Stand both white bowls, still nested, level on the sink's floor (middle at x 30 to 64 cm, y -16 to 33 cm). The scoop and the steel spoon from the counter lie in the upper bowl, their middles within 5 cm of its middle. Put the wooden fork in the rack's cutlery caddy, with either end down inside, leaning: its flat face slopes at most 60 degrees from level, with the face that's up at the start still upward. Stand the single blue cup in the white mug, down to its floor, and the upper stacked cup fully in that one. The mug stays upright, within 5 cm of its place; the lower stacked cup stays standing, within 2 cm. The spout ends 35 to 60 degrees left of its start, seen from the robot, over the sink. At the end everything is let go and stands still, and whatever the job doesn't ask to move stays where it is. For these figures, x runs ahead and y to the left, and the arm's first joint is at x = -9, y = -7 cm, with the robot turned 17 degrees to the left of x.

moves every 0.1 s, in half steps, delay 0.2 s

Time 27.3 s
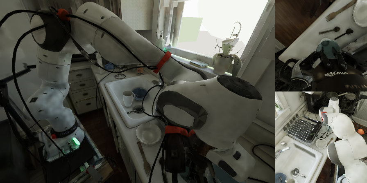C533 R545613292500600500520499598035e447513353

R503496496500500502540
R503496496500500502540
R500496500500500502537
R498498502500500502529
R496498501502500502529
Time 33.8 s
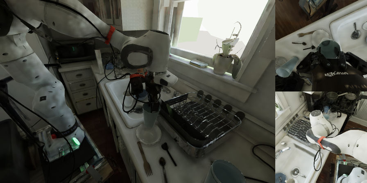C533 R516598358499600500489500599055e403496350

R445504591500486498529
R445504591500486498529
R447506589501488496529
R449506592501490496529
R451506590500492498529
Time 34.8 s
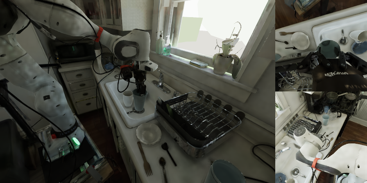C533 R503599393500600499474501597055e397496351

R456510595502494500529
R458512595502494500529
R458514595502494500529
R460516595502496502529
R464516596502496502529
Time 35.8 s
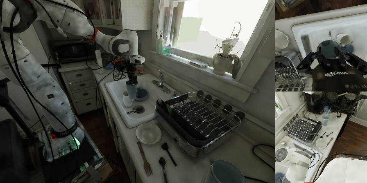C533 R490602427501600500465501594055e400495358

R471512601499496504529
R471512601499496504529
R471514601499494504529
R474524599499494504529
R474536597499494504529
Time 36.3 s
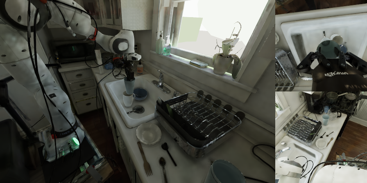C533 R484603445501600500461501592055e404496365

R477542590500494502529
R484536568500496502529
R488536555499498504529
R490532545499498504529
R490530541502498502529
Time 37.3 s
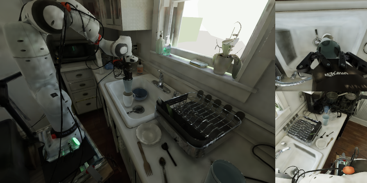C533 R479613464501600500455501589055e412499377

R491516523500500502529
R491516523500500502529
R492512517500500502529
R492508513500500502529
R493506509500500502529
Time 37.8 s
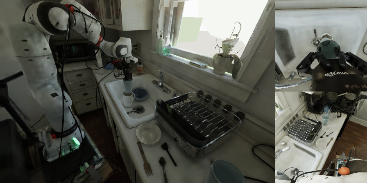C533 R479616467501600500455501589055e414500379

R493502507500500502529
R493502507500500502529
R493502507500502502529
R495502505500502502529
R496502501500502502529
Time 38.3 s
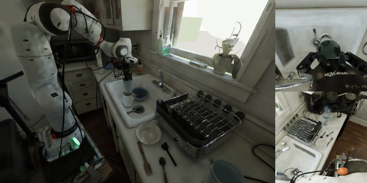C533 R478616468501600500455500589055e414500380

R498500500500500502529
R498500498500500502529
R498498498500500500529
R501498496500500500529
R501498496500500500529
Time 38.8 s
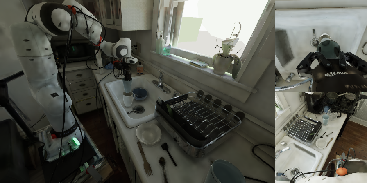C533 R478617469500600500455500589055e415501382

R498528498500500500529
R498558500500500500529
R498576500500500500529
R498594500500500500529
R498602500500500498529
R498586500502500498529
R498586498502500498529
R498588498503500496529
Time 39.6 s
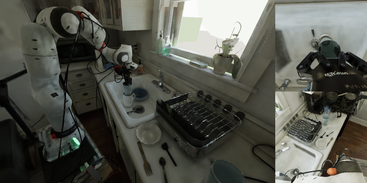C533 R478632469498600499455500590055e419504387

R498576498503500496529
R499578496503500496529
R499572496501498496529
R501566496501498496529
R501556496501498496529
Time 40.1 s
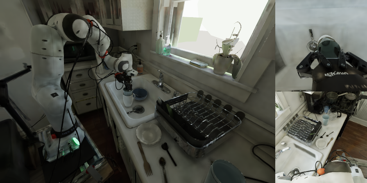C533 R478646469498600499456500590055e424509393

R501548496501498496529
R503538496501498496529
R503530496501498496529
R504520499501498496529
R504518499501498496529
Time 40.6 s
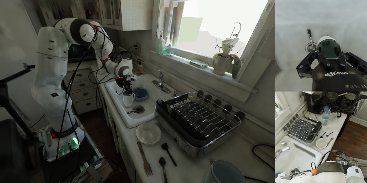C533 R477655469498600499456500590055e427512397

R505518497501498496529
R505522497501498496529
R505526497501498496529
R505522497501498496529
R505522497501498496529
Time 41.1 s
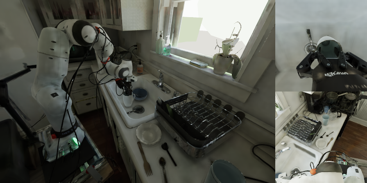C533 R477657469498600500456500590055e428513398

R505522497501498496529
R503522496501498496529
R503522496501498496529
R503522496501498496529
R503522496501498496529
R503522494501498496529
R503522494501498496529
R503522494501498496529
R503512496501498496496
R503504496
R503504496
R503504496
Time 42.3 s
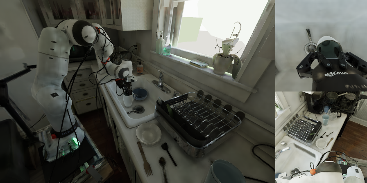C533 R477657469498600500456499590055e428513398

R503504496
R503504496
R501504496
R501502496
R499502494
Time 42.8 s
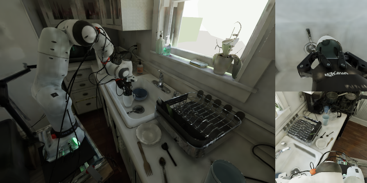C533 R478657470499600500455499589051e428513398

R499500496
R499498496
R499498496
R498496498
R500496498
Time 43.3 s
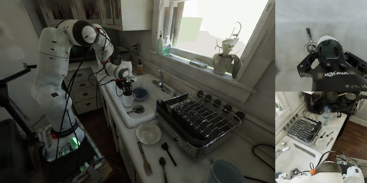C533 R478658469500600500455500589051e428513398

R500496498
R500496498
R498496500
R498496500
R498496500
R498496500
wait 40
R502456500500500500485
R502412500500500500485
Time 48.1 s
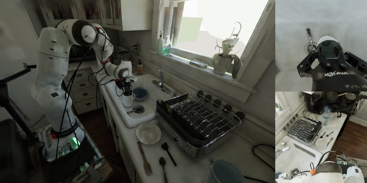C533 R477657469500600500455500589051e427512397

R505372495500500500487
R506350489
R514356458502504500500
R522374430502508500500
R527412409502508500500
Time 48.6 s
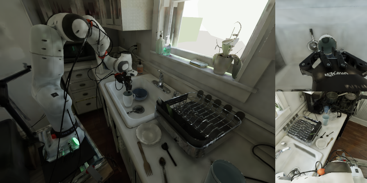C533 R478638468500600499455501589036e422506389

R527442399502508502500
R522464400502506502500
R522472404504504503500
R521472408504504503500
R521470410
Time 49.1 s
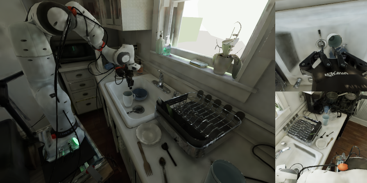C533 R485624452501600498463502593036e415500377

R521466412504502503500
R521464412506502501500
R523466412506504501500
R523466410506504501500
R523466410504502501500
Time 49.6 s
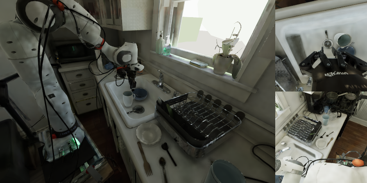C533 R491618435500600498468502595036e410497368

R523466412504502501500
R525466413504502501500
R527466411502502498500
R529468411502502498500
R529468411
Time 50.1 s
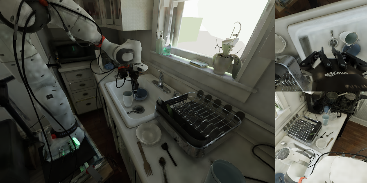C533 R496612419499600499474501597036e405496361

R529468411502500498500
R529468411502500498500
R529468411502502498500
R531466411502502498500
R531466411502502498500
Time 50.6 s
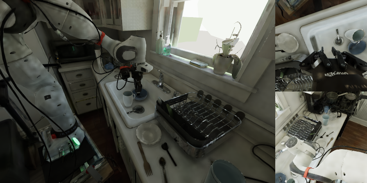C533 R501606403499600499479501598036e401495356

R533464412502502498500
R537462412
R538462415500500498500
R542462415500500498500
R545464413500502498500
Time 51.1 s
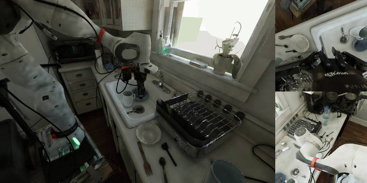C533 R506600386499600500485500599036e398495352

R546466416500502498500
R551470414500502498500
R555474413500500500500
R559478413500500500500
R567486415498500500500
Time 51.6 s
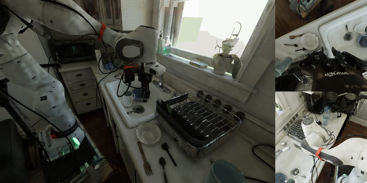C533 R511594371500600501491499600036e398496350

R573492415498502500500
R576496418
R580500418498500502500
R582500419500502502500
R584502423
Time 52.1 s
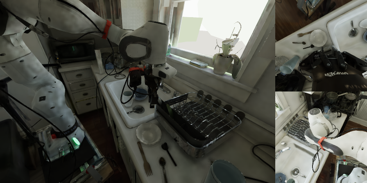C533 R520591355501600500495500600036e403496351

R584502421500502502500
R584502421500502502500
R584502421500502500500
R586502421500502500500
R586504419
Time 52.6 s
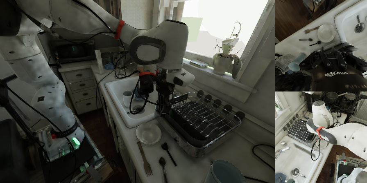C533 R530591340500600500501500600036e414497354

R586504419500500500500
R588504418500500500500
R589504416500502500500
R589504416
R589504414500500500500
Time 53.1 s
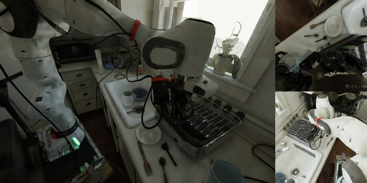C533 R540590326500600500506500600036e426501356

R589506414498500500500
R589506414498500500500
R591506414498500500500
R591508412498500500500
R591508412498500500500
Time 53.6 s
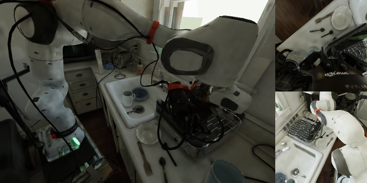C533 R551589311500600501511499599036e440508355

R593512412498500500500
R593514414
R590518420498498500500
R577518440
R567532453498494498500
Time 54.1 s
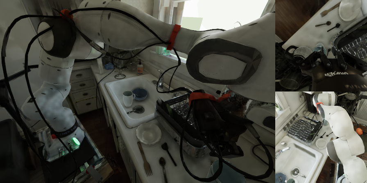C533 R561588296499600501517500599036e453519350

R559540466498492498500
R554544473500490498500
R548542478500490498500
R543538480501490496500
R539534481501492496500
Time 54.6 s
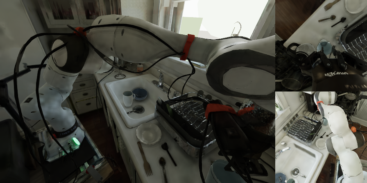C533 R567593290498600500518501598036e461528344

R534530485501492496500
R534528487501492496500
R532528486503492496500
R532528488503492496500
R530524490503492496500
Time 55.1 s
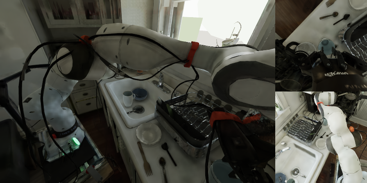C533 R569596287498600499518501598036e464533342

R527522492501492496500
R525518495501490496500
R523516497501490496500
R522514499503492496500
R523516497503492496500
